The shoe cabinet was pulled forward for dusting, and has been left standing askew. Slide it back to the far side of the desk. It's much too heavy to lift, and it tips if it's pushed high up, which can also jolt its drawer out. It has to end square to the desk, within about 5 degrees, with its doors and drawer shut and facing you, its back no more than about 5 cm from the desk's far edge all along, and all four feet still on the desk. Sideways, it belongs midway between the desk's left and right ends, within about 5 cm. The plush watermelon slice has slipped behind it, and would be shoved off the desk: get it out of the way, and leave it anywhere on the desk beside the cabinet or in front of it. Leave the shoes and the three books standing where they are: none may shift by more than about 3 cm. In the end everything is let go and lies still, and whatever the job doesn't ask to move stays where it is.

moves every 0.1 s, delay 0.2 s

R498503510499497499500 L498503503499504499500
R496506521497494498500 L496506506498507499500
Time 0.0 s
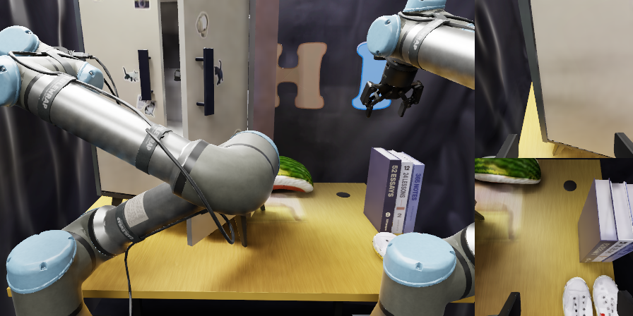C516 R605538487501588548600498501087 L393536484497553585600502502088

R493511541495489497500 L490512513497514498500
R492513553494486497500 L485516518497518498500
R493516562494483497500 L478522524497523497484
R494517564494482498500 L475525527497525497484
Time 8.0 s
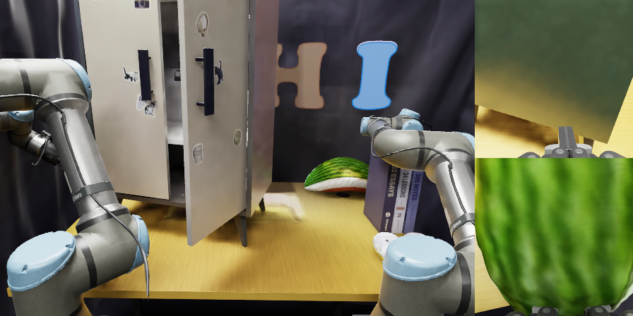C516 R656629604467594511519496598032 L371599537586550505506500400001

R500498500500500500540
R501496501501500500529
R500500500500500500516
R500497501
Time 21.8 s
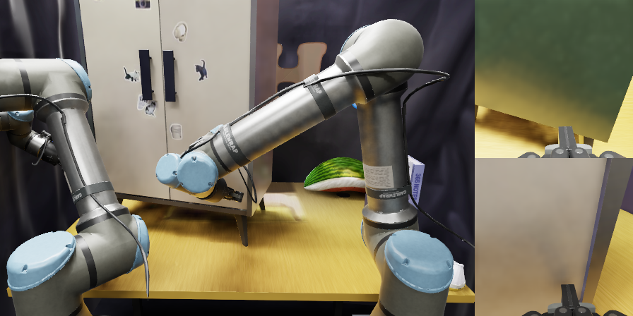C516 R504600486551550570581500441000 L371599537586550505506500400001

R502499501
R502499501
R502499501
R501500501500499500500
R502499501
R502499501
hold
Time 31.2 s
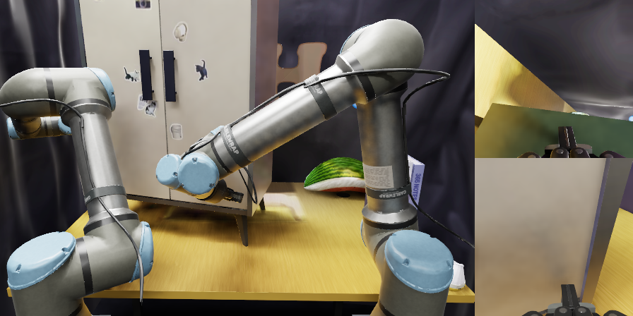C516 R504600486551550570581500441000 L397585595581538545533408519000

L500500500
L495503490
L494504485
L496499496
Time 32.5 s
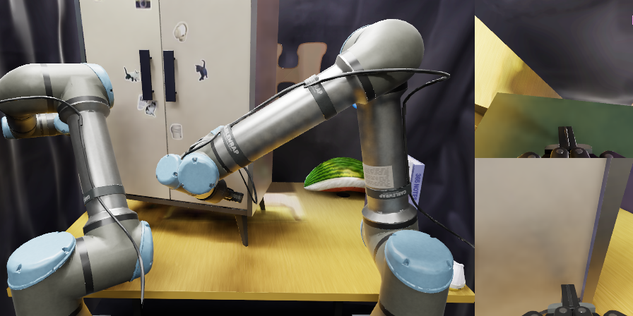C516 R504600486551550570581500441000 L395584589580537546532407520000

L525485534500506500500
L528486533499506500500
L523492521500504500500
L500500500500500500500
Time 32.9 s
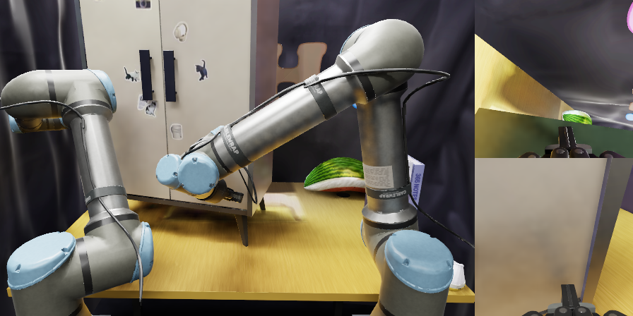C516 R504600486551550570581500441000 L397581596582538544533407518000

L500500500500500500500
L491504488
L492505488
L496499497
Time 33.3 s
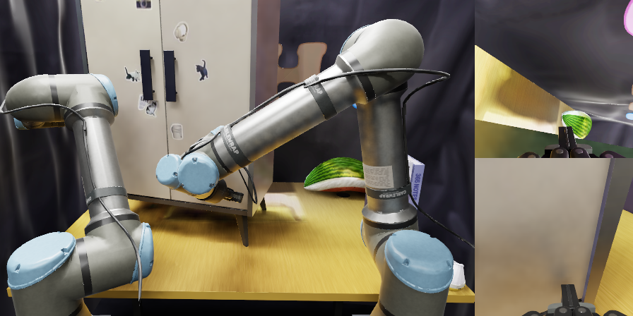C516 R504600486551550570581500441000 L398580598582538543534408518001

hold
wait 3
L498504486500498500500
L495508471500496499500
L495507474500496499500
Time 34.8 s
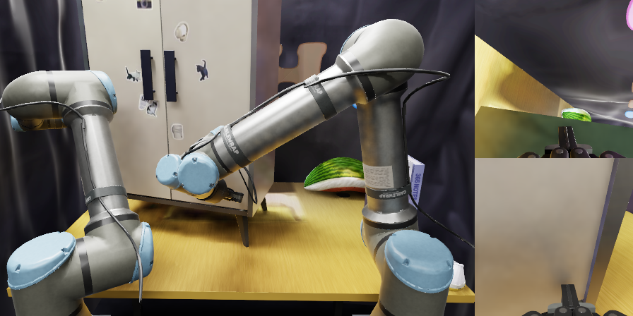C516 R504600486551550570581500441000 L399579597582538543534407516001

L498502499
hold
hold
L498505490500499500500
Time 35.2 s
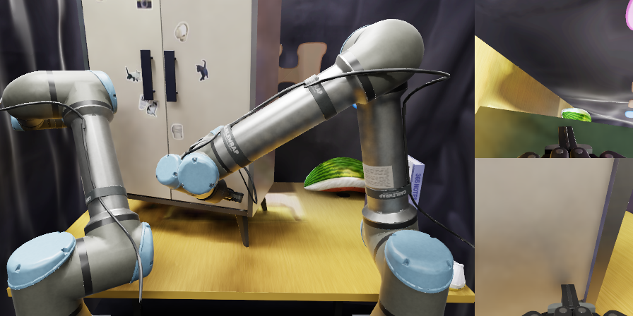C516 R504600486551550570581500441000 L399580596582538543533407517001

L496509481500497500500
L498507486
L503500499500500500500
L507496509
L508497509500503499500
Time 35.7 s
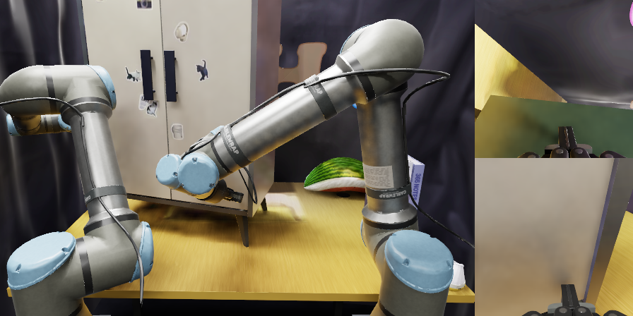C516 R504600486551550570581500441000 L398582592581538545533407518001

L514496514500503499500
L500500500500500500500
L500500500
L498502494
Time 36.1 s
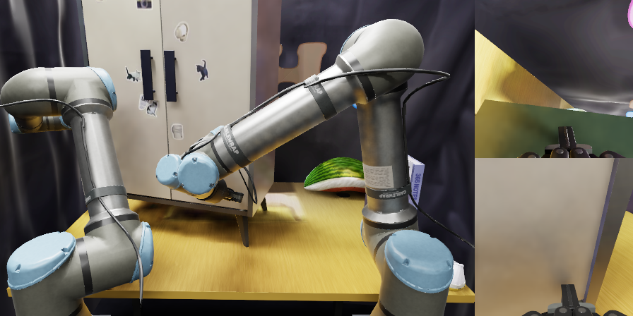C516 R504600486551550570581500441000 L399581594582538544533407518000

L499504493
L494502494
L496501496
L497501496
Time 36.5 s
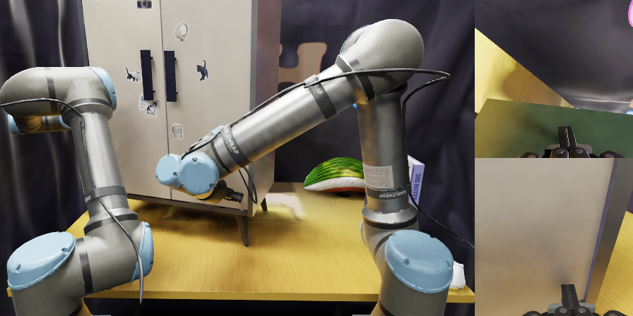C516 R504600486551550570581500441000 L398582593582538544533407518001

hold
hold
hold
hold
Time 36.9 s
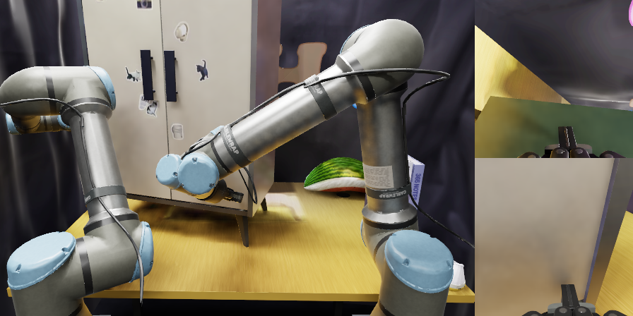C516 R504600486551550570581500441000 L398582592582538544533407518001

L500503498
L501507495500499500500
L502505497
L503501501
L503497505
L504498506500501500500
L505499506
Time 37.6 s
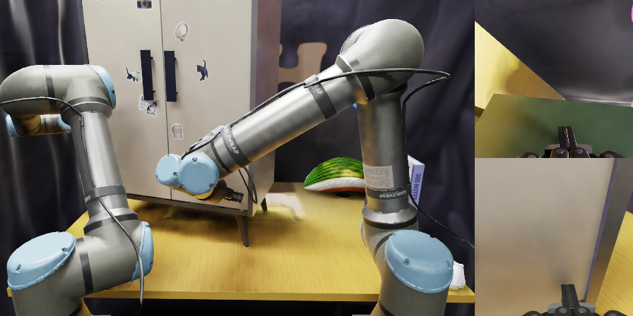C516 R504600486551550570581500441000 L398583591581538545533407518000

L505499505500502500500
L506500505
L507500505
L508500505499501499500
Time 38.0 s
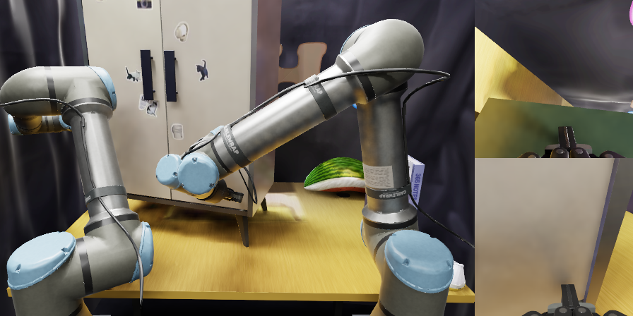C516 R504600486551550570581500441000 L399582593582538544534407517000

L500500500500500500500
L500500500
L497503494
L497502495
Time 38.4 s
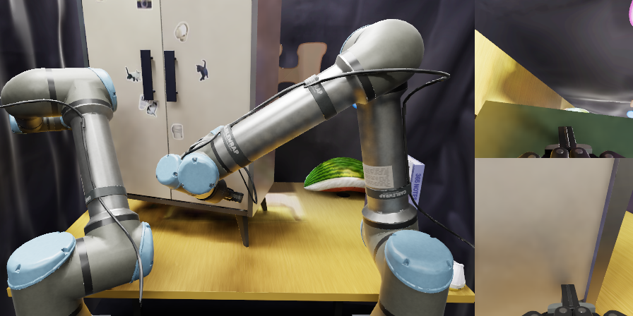C516 R504600486551550570581500441000 L399582594582538543534407518000

L498501497
hold
hold
R497499490 L498501497
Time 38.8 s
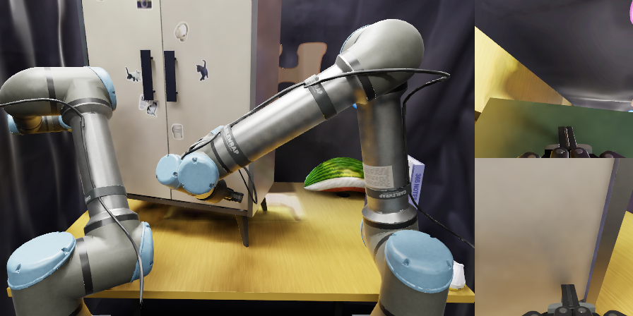C516 R504600486551550570581500441000 L398582593582538544534408517001

R494499480 L495501494499498499500
R491498471 L494502492
R491497471 L494502492499497499500
R494497482 L508495509500502500500
R497498492 L521489525500505500500
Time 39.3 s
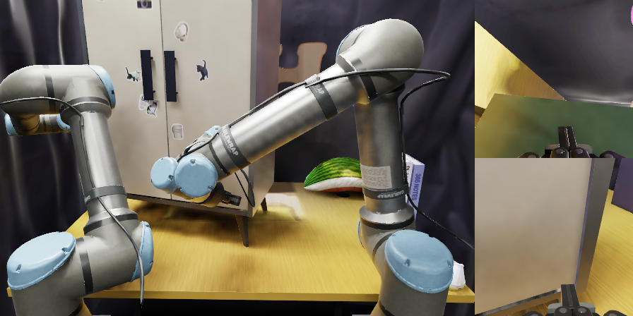C516 R502600479551550570581500442000 L397583591581538545533407519001

L532484537501508500500
L534488535500508499500
R500500500 L500500500500500500500
L500500500
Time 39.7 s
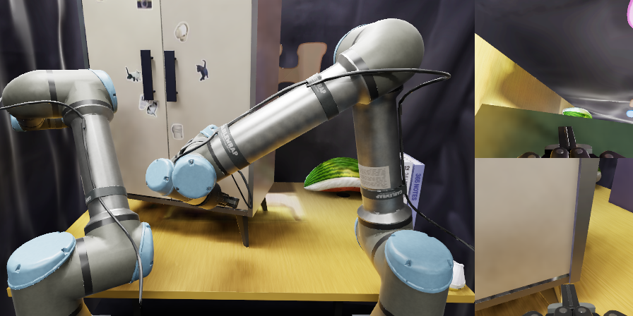C516 R501599476551550570581500442000 L399580595582538542534408518001

L485511473498496500500
L485514471498496499500
L495499499
L497503498
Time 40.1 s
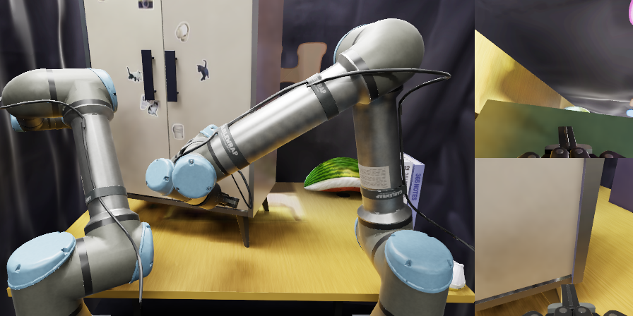C516 R500599476551550570581500442000 L399580595582538542534408518000

hold
hold
L500505492500498499500
L499509485500496499500
L511502500500500499500
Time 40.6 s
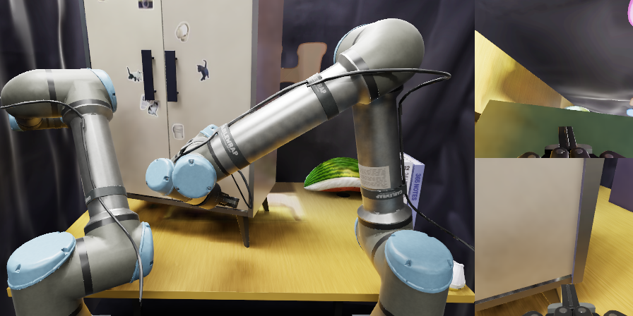C516 R500599475551550570581500441000 L399581594582538542534408518000

L523491522500505500500
L533485537500508500500
L535488534500508499500
L500500500500500500500
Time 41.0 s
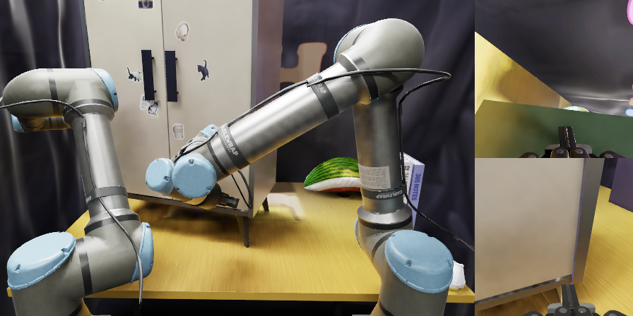C516 R500599475551550570581500441000 L402580596583538541534407517000

L500500500
L500504498
L498504498
hold
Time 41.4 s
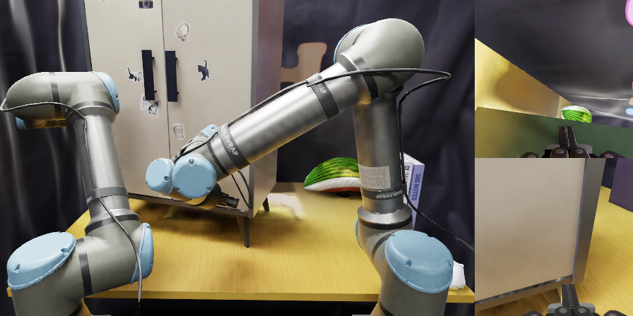C516 R500599475551550570581500441000 L402580597583538541534408517001

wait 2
L494506487499497499500
L488512474499494499500
L500504490499498499500
L518491517500504500500
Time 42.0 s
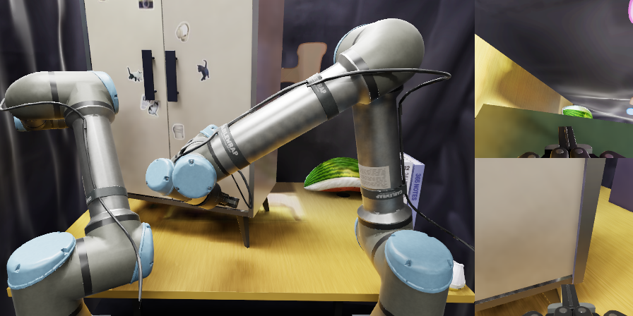C516 R501599475551550570581500441000 L401582595583538542533407518001

L533484537501508500500
L535487535500508499500
L500500500500500500500
L500500500500500500500
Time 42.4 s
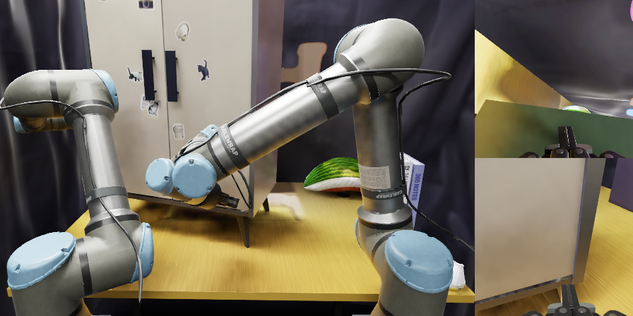C516 R501599475551550570581500441000 L403580597583538541534407518000

L484508476499497500500
L488506482
L496500498
hold
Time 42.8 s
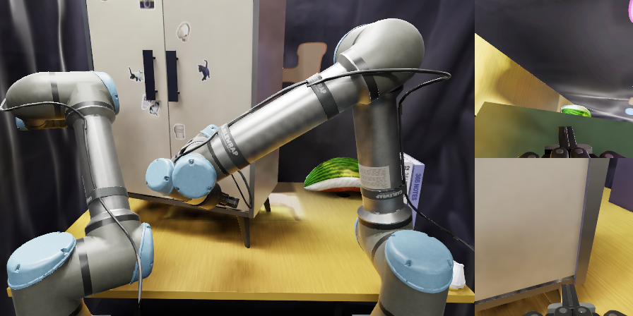C516 R501599475551550570581500441000 L402580596583538540533407518001

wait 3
L497506491501498500500
L495512482502496500500
L508503497502499500500
L522490520501504500500
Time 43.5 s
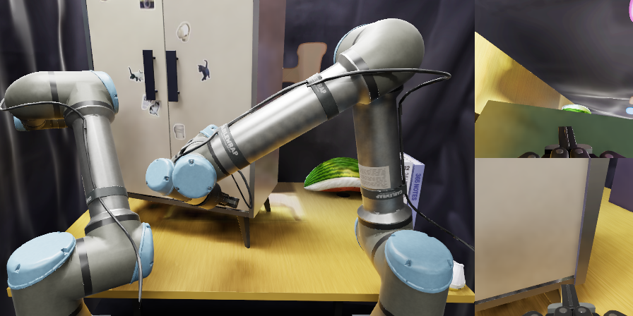C516 R501599475551550570581500441000 L401582595583538541533407518001

L534483536500508500500
L535486534500508500500
L500500500500500500500
L500500500500500500500
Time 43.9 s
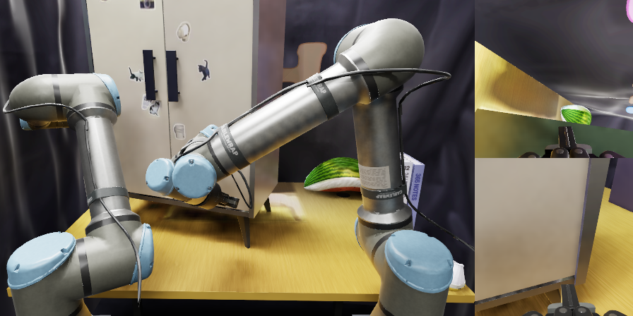C516 R501599475551550570581500441000 L404582599584538540534407517001

L500505496
L498502498
L500498500
L500498500
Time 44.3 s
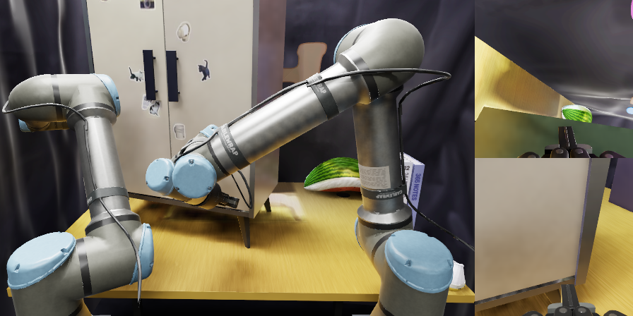C516 R501599475551550570581500441000 L404582599584538540534407517001

L495496490501499500500
L490495480501497500500
L501492491501499500500
L516491509500502500500
L528489523500505500500
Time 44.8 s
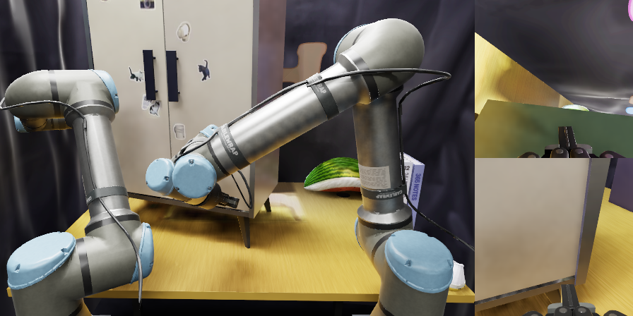C516 R501599475551550570581500441000 L402581594583537542533407517001

L530492521499505500500
L532493518500505499500
L500500500500500500500
L500500500
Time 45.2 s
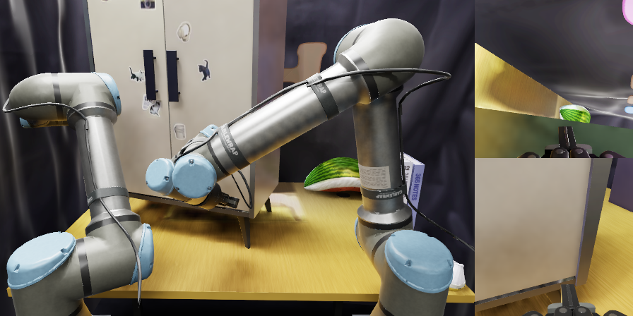C516 R501599475551550570581500441000 L406578599584538540534407515001

L489504491
L492504491
L498499501
hold
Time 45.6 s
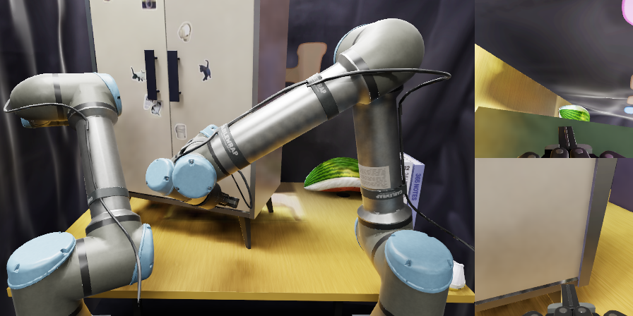C516 R501599475551550570581500441000 L406578600584538540534407516001

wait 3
L499509491
L497516481499501500500
L507510490499502500500
L518496508500504500500
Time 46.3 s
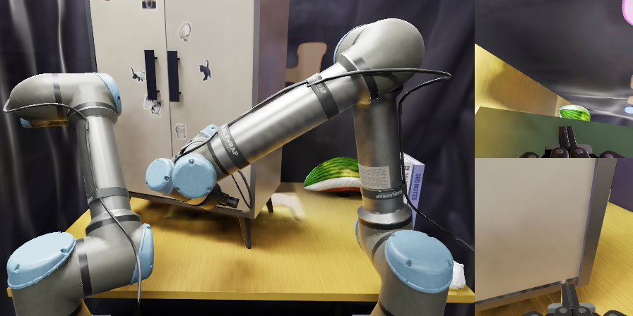C516 R501599475551550570581500441000 L405579598584538540534407516001

L529489521500505500500
L531490521500505499500
L500500500500500500500
L500500500
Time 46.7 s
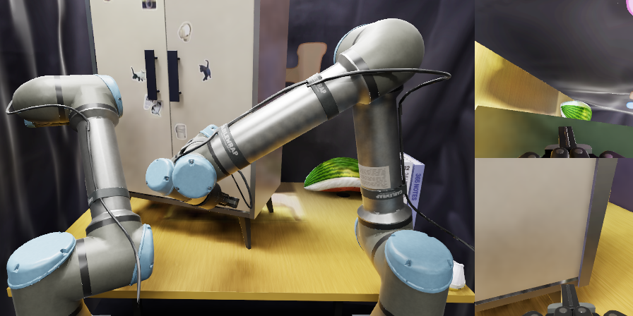C516 R501599475551550570581500441000 L408580600585538537535408515000

L483506490
L488506489
L497498501
L500500500
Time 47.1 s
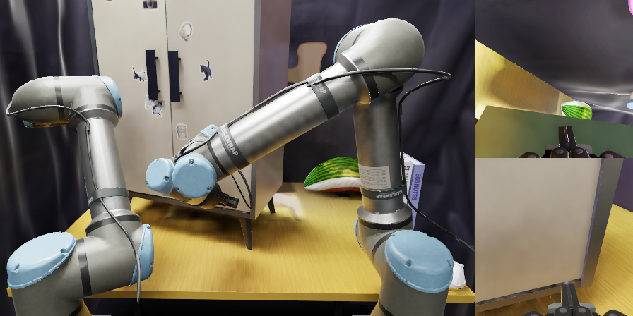C516 R501599475551550570581500441000 L407580600585538537535408515001

hold
L501503491499499499500
L502506483499498498500
L511500492499500498500
L520492509500502499500
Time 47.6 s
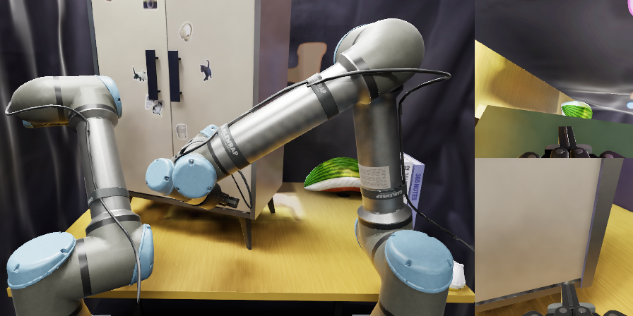C516 R501599475551550570581500441000 L407581598585538537535407516001

L529488521500505500500
L531491520500505500500
L500500500500500500500
L500500500
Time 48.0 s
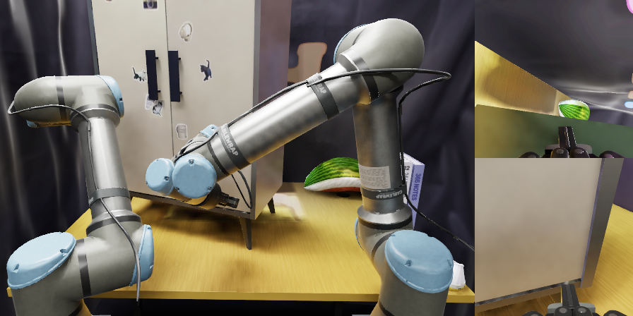C516 R501599475551550570581500441000 L410579600586537536534407516001

L483506487
L493499498
L497501498
hold
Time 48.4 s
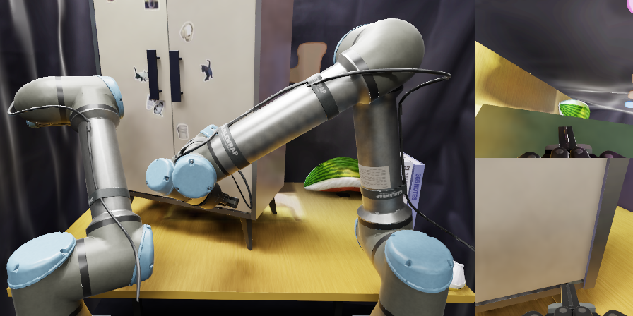C516 R501599475551550570581500441000 L409580600585537536534407515000

hold
L501502493
L502504486
L512500495
L520493509501503500500
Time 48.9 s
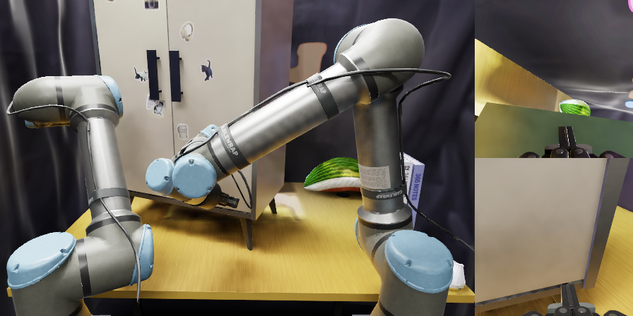C516 R501599475551550570581500441000 L409581598585537536534407516000

L529489520500504500500
L532490520500506500500
L500500500500500500500
L500500500
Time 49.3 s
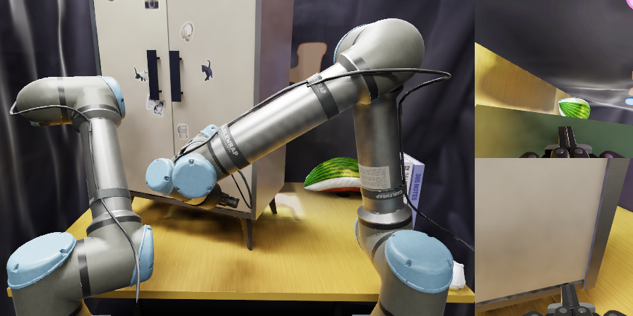C516 R501599475551550570581500441000 L412579600586537535535407514000

hold
L495503498
hold
hold
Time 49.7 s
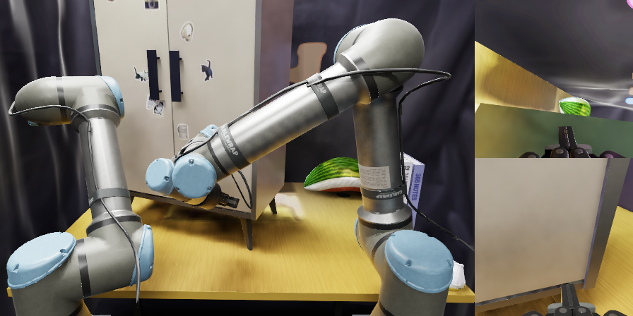C516 R501599475551550570581500441000 L411579600586538535535407514001

hold
L496505494499498500500
L492509487499496499500
L503503495499498499500
L517493510501502500500
L529487521501505500500
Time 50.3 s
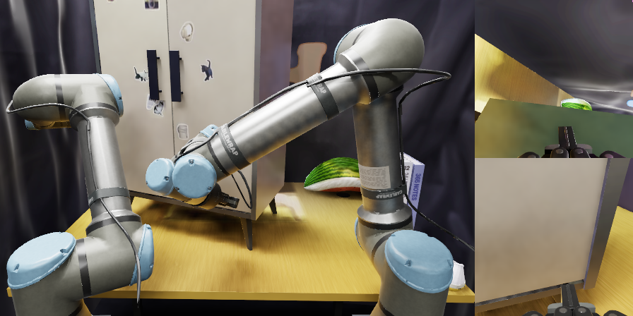C516 R501599475551550570581500441000 L409582597585537537534407516001

L530490520500505500500
L500500500500500500500
L500500500
L499502498
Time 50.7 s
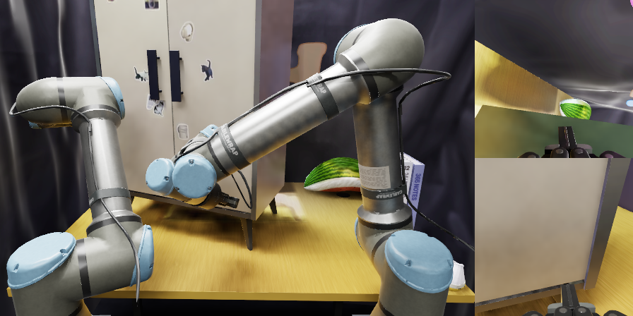C516 R501599475551550570581500441000 L412580601586538535535407514001

L498500500
hold
hold
L495501492499498499500
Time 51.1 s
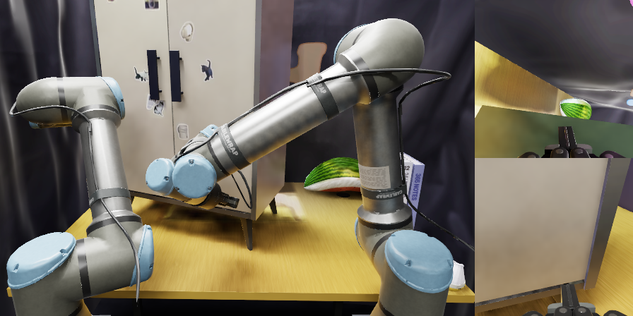C516 R501599475551550570581500441000 L412581601586538535535407514001

L490502484499497499500
L501497492499499499500
L516490509501503500500
L529487521501505500500
L530490520500505500500
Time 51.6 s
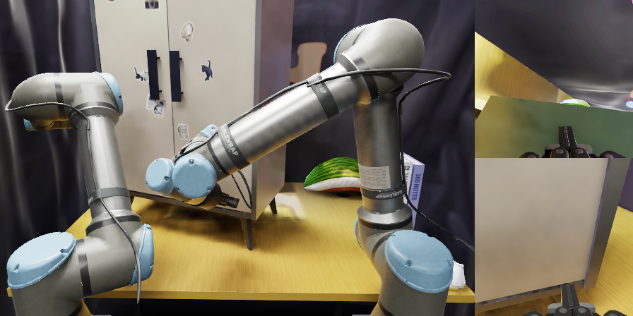C516 R501599475551550570581500441000 L411581598585537536534407516001

L500500500500500500500
L500500500
L492500494
L492504490
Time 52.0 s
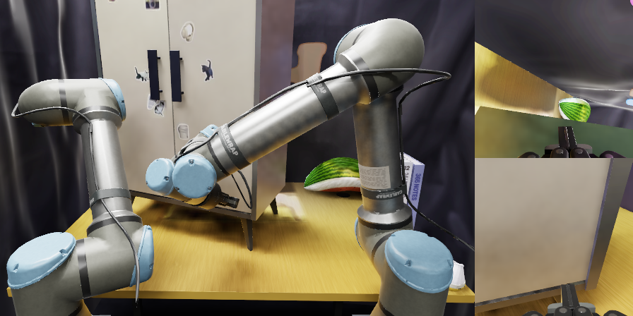C516 R501599475551550570581500441000 L413579602586538534535407514001

L494498499
L500498500
L500498500
hold
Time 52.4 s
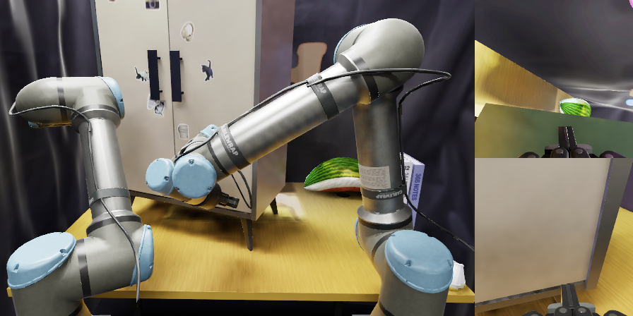C516 R501599476551550570581500441000 L411580600586538535535407514001

hold
L499501493
L498503486500499500500
L509499495500501500500
L520493510500503500500
L529489521500505500500
L532491520499505499500
